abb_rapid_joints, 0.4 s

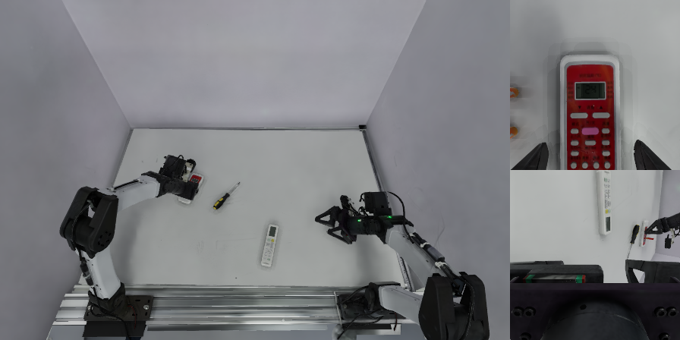R joints 3 69 34 -31 -46 33, 234 -267 111, 26 73 -63, 21 60 77, 85. L joints -22 112 70 -20 -1 0, 424 238 36, 44 -15 -89, -35 -93 -2, 72. Camera -116 -25 964, 56 -1 -83, -1 -100 0
T_ROB_R: MoveAbsJ [2.8,68.6,34.1,-30.5,-45.8,32.8], vmax, fine, tool0;
T_ROB_R: g_MoveTo 85.2;
T_ROB_L: MoveAbsJ [-21.5,112.3,69.8,-19.9,-1.0,-0.4], vmax, fine, tool0;
T_ROB_L: g_MoveTo 72.2;

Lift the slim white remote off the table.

T_ROB_R: g_MoveTo 85.1;
T_ROB_L: MoveAbsJ [-21.3,106.4,68.0,-29.9,0.0,-0.1], vmax, fine, tool0;
T_ROB_L: g_MoveTo 72.7;
